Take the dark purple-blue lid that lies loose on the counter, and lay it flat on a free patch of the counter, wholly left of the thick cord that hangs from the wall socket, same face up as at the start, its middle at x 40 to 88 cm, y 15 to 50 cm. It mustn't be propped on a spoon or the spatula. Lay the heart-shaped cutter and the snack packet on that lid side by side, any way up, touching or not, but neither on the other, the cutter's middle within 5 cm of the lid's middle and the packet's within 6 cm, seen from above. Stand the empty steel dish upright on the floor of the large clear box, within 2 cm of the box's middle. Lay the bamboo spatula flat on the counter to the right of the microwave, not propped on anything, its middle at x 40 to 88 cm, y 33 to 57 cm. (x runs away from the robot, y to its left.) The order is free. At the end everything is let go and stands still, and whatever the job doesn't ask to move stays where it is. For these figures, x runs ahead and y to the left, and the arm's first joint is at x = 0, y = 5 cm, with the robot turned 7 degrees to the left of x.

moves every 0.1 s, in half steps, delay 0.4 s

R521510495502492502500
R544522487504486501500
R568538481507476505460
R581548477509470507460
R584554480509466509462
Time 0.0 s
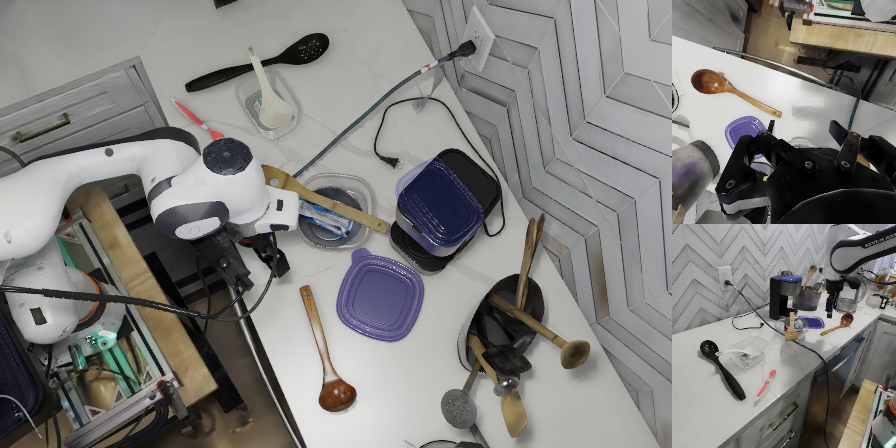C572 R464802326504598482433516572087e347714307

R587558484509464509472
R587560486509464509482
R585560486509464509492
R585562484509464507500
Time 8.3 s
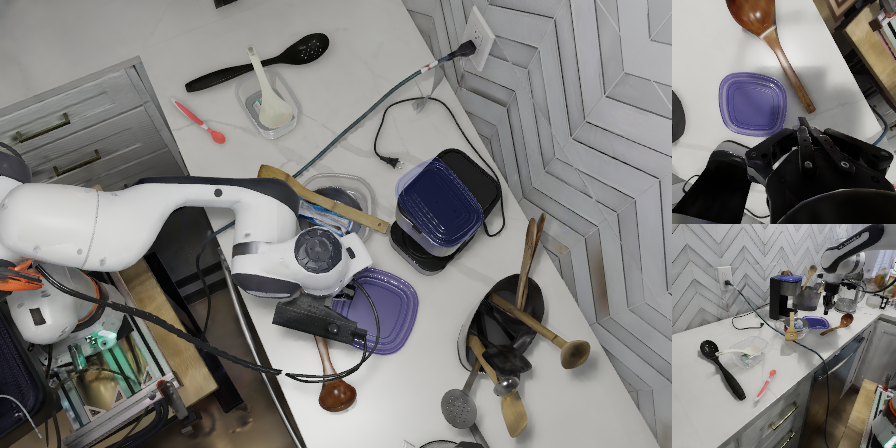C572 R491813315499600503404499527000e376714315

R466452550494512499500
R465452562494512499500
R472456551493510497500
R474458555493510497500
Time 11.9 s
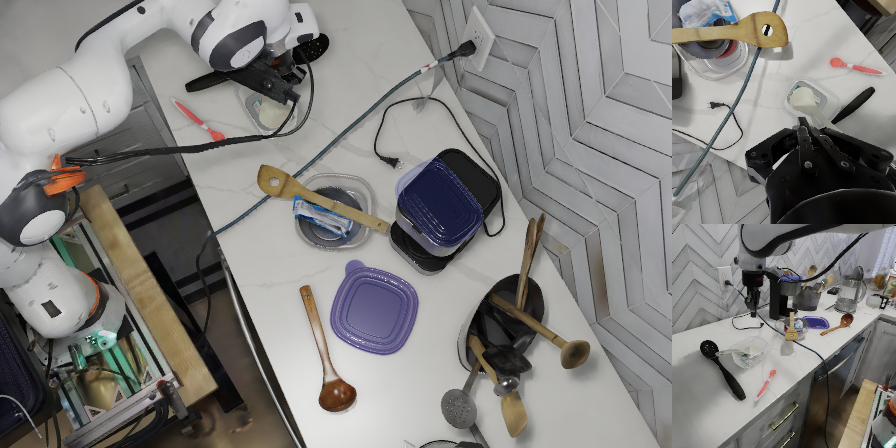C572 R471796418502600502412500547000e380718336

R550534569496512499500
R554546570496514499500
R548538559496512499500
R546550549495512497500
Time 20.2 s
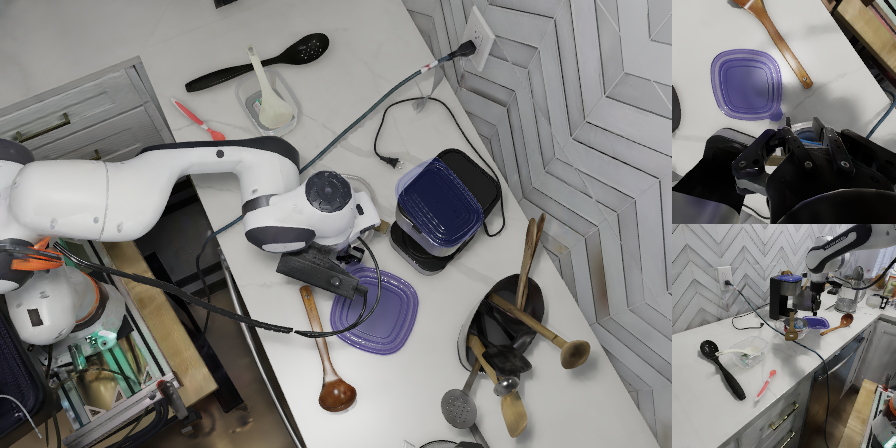C572 R495814329498600497407499536040e380715320

R511544466508494497500
R510538474508494497500
R511536480508494497500
R509532482508494497500
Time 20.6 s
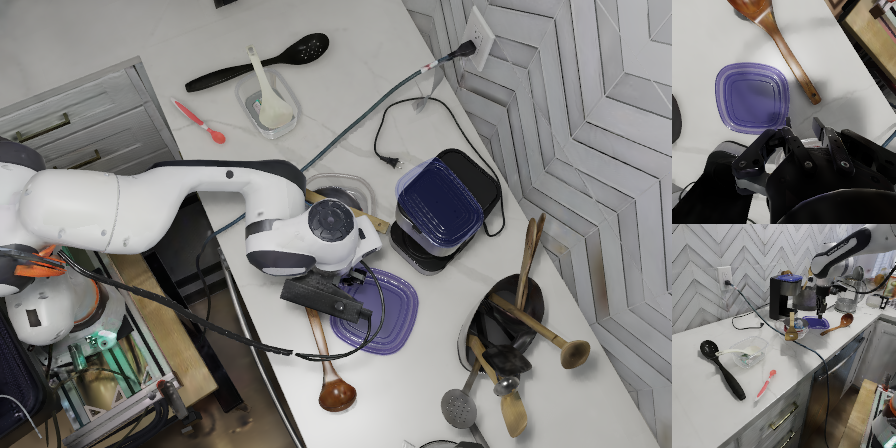C572 R496820320498600497405499533040e382716319

R510528484507494495500
R507518493507496495500
R506514497507496495500
R506514497508496497500
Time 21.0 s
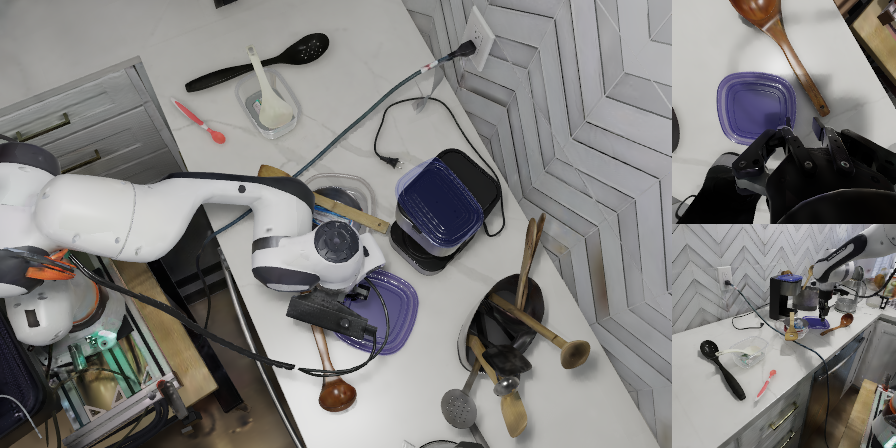C572 R498825314498600497405499531040e386717319

R506516497508496497500
R507518495508496497500
R509518494507496495500
R508512497507496495500
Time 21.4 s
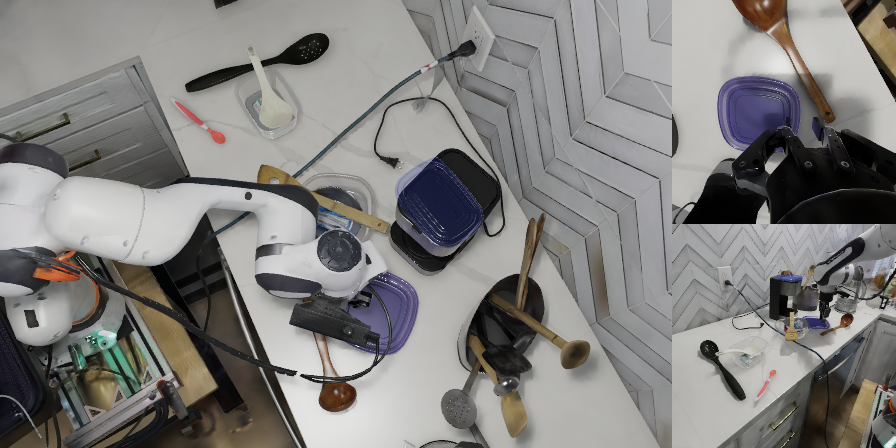C572 R499828312498600497405499530040e388718320

R506508501507496495500
R505504503507498495500
R503502506507498495500
R503502506508498497500
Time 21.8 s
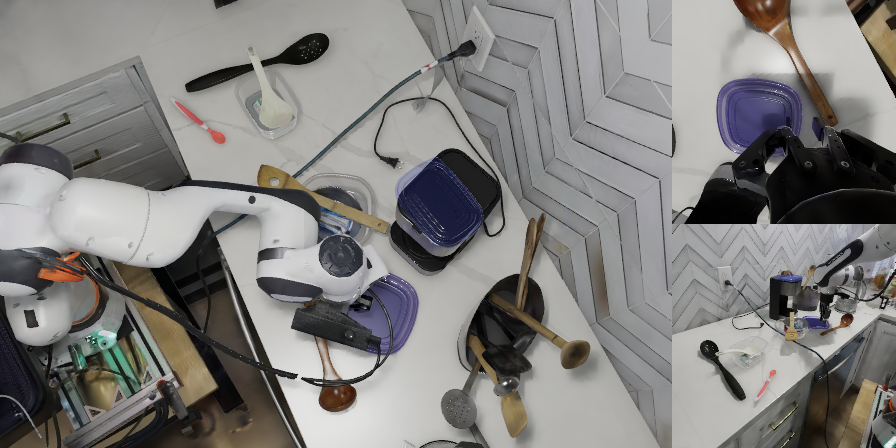C572 R499830310497600497404498529040e389718320

R503502506508498497500
R501502504506498497500
hold
R496502503
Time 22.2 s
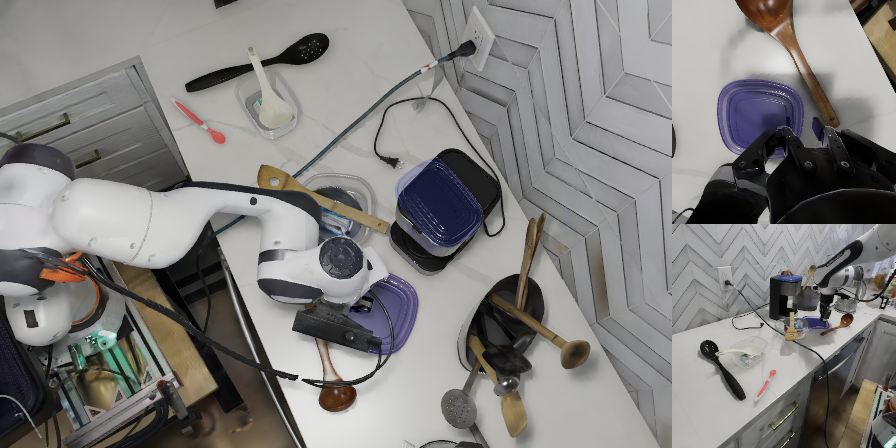C572 R500831310498600497404499529040e390719320

R497502505
R497500505
R497498505
R498498502
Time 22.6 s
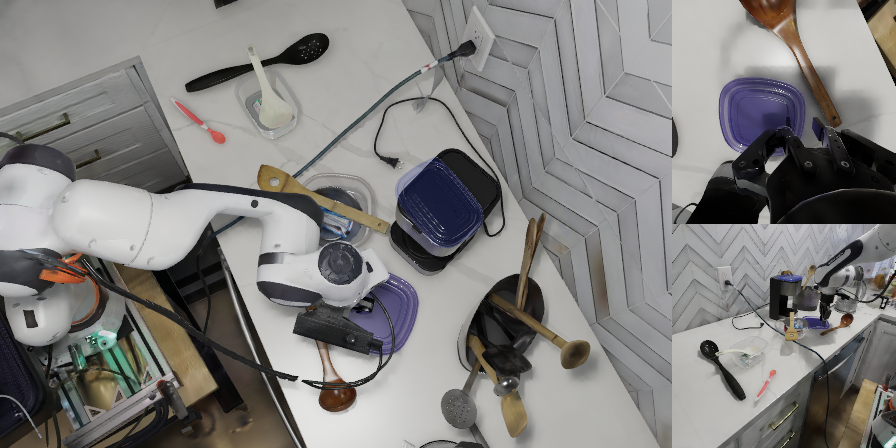C572 R501831310499600500404499528040e390719320

hold
hold
hold
hold
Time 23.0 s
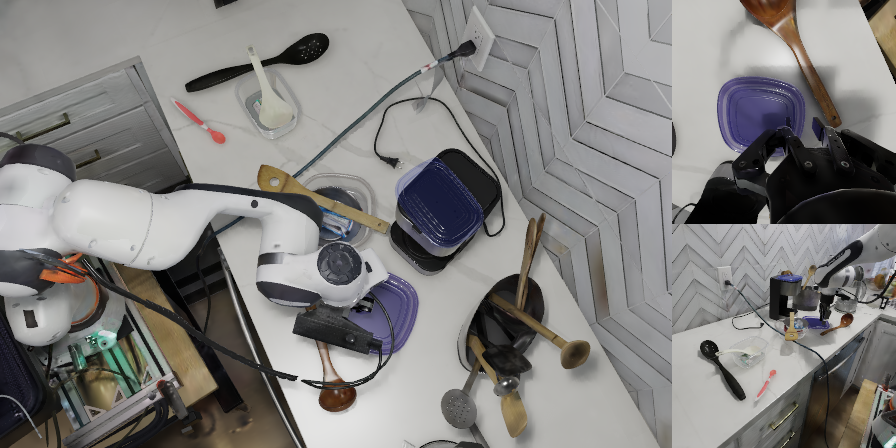C572 R500831310499600500404499528040e390719320

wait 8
R496514503
R494528503500502500500
R494544503
R498552502
R502544502
R508540499
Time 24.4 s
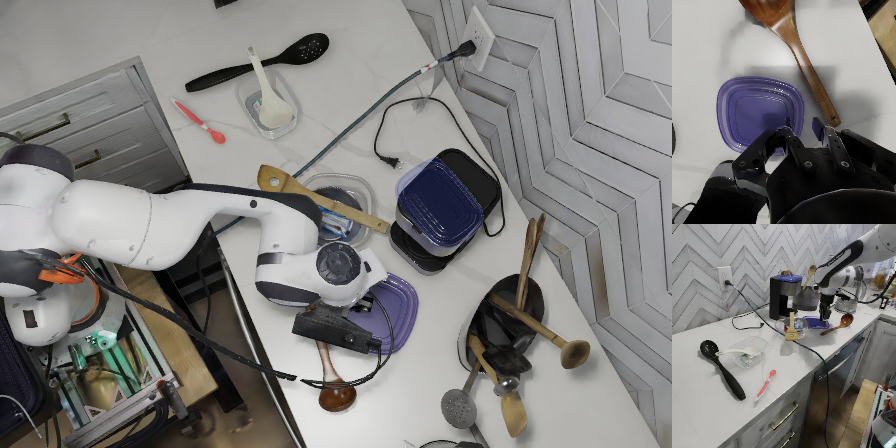C572 R500831311499600500404499528040e390718319

R510536498
R512528498
R510522498
R510514498
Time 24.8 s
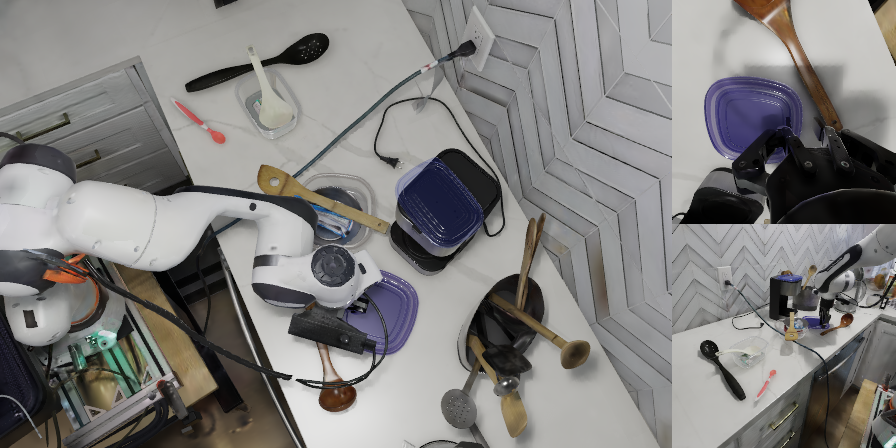C572 R498837311500600500404499528040e390719320

R510510498
R510510498
R510510498
R510508498
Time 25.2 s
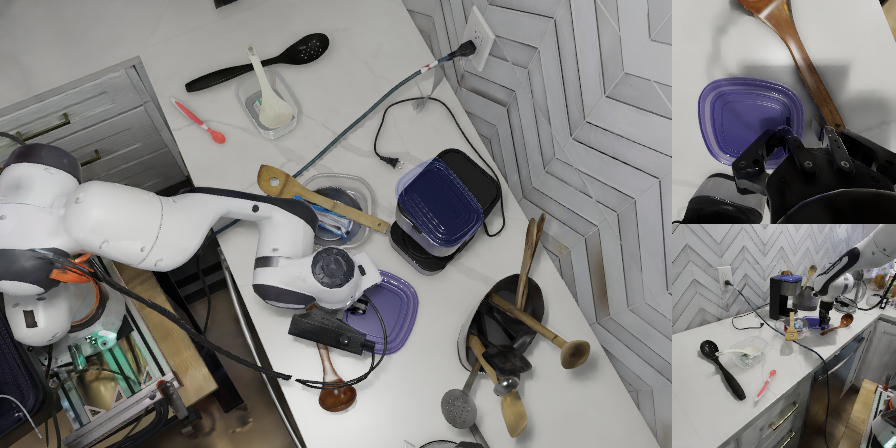C572 R498840311499600500404499529040e392719320

R510506498
R508506499
R508506499500500500460
R508506499500500500460
R504506499498500502463
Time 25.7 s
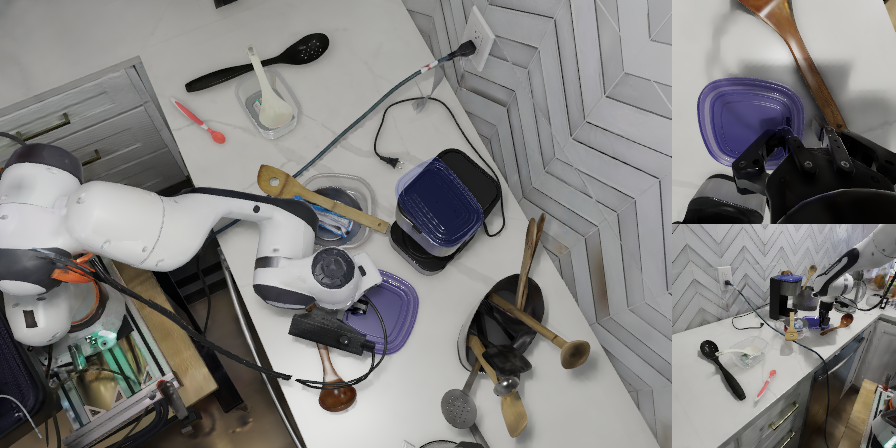C572 R498840311500600500404500529040e392719320

R498508500498500502473
R494508501499500504480
R494508499499500504480
R494508499499500504480
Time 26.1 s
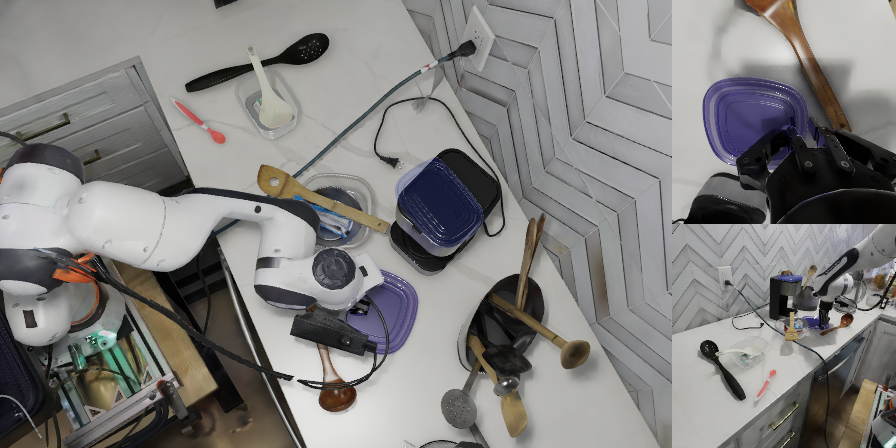C572 R500840311501600500404501529024e393720320

R494508499
R494508499
R492508499
R492508499
R492502499
R492494499
R492486499
R492476499
R492476499
R494478499
R494480499
R492482499
